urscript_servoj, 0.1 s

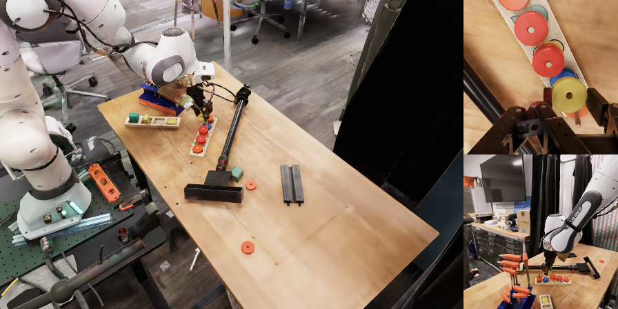R joints -9 7 11 -141 -10 158 -5, 524 13 81, 16 -5 -98, -25 96 -9, 36. Camera 82 -814 862, 39 56 -73, 82 -57 0
servoj([-0.1585, 0.1154, 0.1835, -2.4673, -0.1692, 2.7541, -0.0863])
rq_move(141)

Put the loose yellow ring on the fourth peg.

servoj([-0.1502, 0.1565, 0.1745, -2.4518, -0.2396, 2.7928, -0.0751])
rq_move(255)
